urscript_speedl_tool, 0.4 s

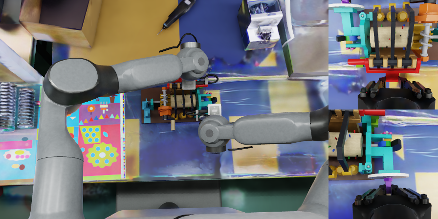R 182 1091 241, 10 95 29, 99 -12 3, 12. L 68 1021 413, -1 97 23, -100 0 -4, 30. Camera 1135, 0 96 26, 100 0 0

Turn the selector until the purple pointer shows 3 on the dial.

speedl(in_tool([0.001, -0.006, 0.001, 0.33, 0.00, 0.09]), a=5) # right
rq_move(255) # right
speedl(in_tool([0.000, 0.000, 0.000, 0.00, 0.00, 0.00]), a=5) # left
rq_move(255) # left
